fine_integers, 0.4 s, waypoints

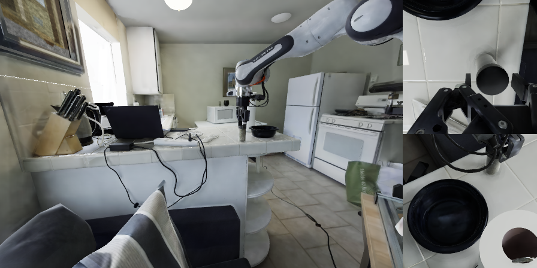R 655 -123 88, 0 0 -100, -76 65 0, 62. Camera 228 683 251, 66 -71 -22, -74 -67 -4
65490,-12302,8771,13121,-28543,38,6211

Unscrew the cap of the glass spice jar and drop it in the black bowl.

65343,-12278,8558,13063,-28635,-7,581
